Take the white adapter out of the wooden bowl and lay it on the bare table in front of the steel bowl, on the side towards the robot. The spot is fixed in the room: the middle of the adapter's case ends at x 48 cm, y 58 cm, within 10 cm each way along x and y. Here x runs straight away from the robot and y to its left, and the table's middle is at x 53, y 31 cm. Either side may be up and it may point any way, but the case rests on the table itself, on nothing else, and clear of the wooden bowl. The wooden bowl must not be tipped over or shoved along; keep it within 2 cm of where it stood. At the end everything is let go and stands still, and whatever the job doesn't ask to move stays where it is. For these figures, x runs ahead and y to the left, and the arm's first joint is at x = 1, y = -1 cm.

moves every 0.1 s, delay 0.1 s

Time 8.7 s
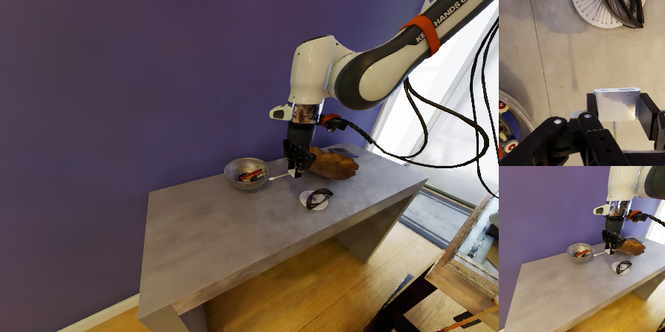C533 R534581359501600499535499406037e636457343

R410534469501495501490
R412545472
R426556483
R439563492502502501490
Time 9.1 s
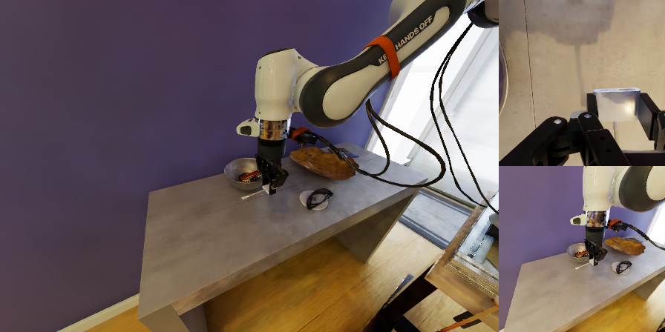C533 R513589346501600498542497410037e621473343

R456562501503503501490
R467556506503503501490
R476544507504503501490
R480533506504502502490
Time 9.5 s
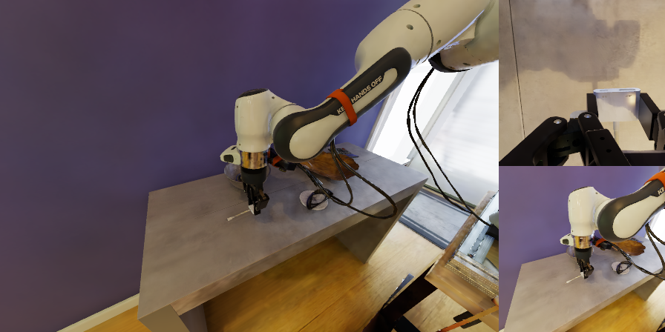C533 R503607344502600496542496409037e612491341

R484523505504502502490
R485517505504501502490
R487512505505501502490
R488509504505501502490
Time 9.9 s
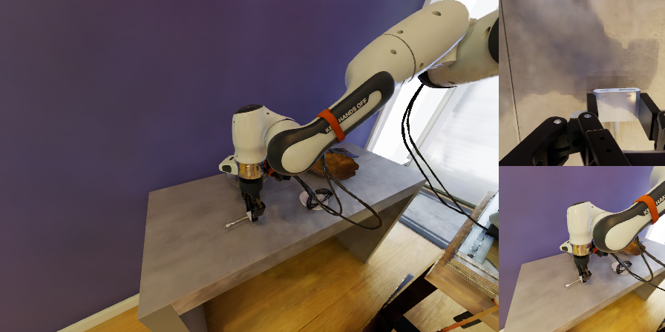C533 R502614345502600496541495409037e609498341

R489506504505501502490
R490504503504501502490
R490503504504501502490
R491503504504501502490
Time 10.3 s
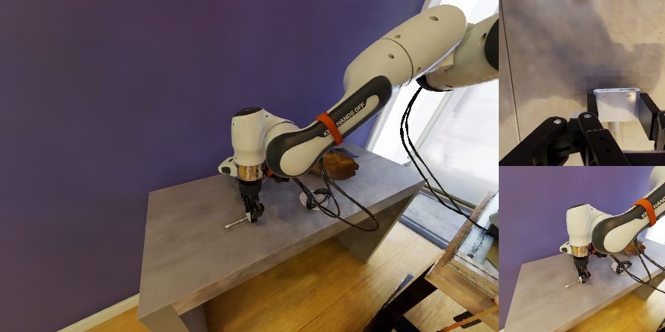C533 R501615345502600496541496409037e609500340

R492504502504501502490
R494503501503501502490
R495503500
R497501501
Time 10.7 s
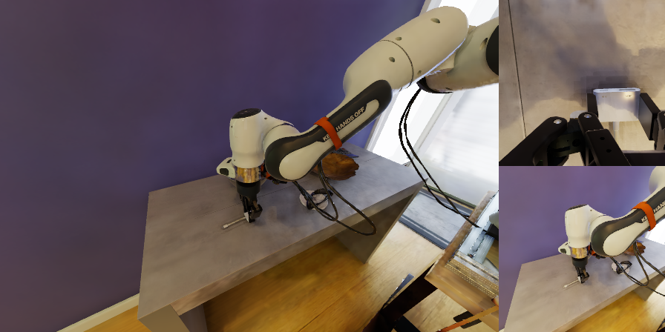C533 R499616345501600500541499409037e608501339

R499500502
hold
hold
hold
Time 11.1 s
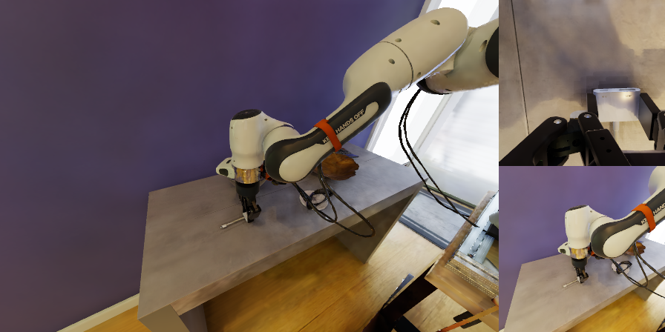C533 R499616346500600501540501408037e608502339

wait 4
R501500498
R501498498499500499520
R501497498499499499520
R501481498499499499534
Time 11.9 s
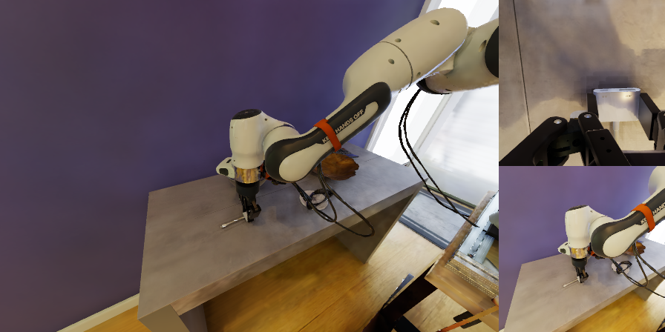C533 R499616346500600501540501408040e608501339

R501465498499499499527
R502442498499499499534
R506426498499499498525
R510440498499499497516
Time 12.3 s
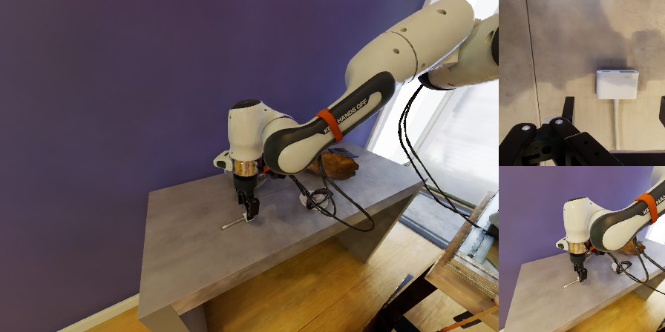C533 R496608346498600501540502408075e609498339

R514461496499499496507
R516484495498499496500
R516498493498500496500
R515501494498500496500
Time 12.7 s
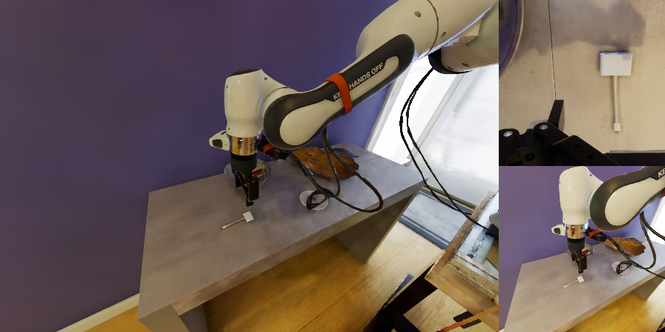C533 R495595347497600502540503409087e611491339

R512499494498500497500
R509496495498500498500
R507494497
R504494498
